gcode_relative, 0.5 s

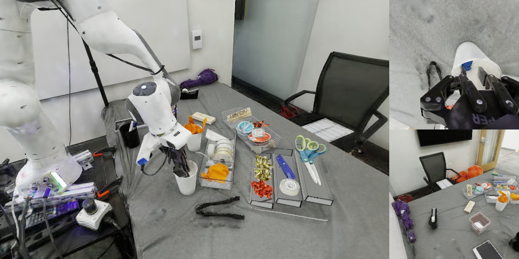R 422 -251 88, 23 -11 -97, 44 90 0, 32. Camera 250 -729 623, 34 75 -57, 89 -44 -6

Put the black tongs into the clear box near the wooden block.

G91 G1 X-0.1 Y0.0 Z0.5 A0.0 B0.0 C0.0 S31.3
